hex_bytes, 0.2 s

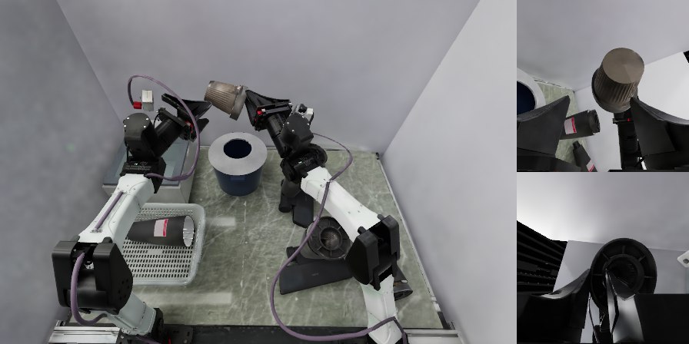R -14 412 597, -38 -28 88, -23 95 20, 22. L -142 451 573, 50 -14 86, 27 -92 -30, 87. Camera 867, 2 78 63, 100 -2 0

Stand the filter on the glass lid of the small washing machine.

8018188067F780680CFFF7FD7FF8047FD7F97F5000
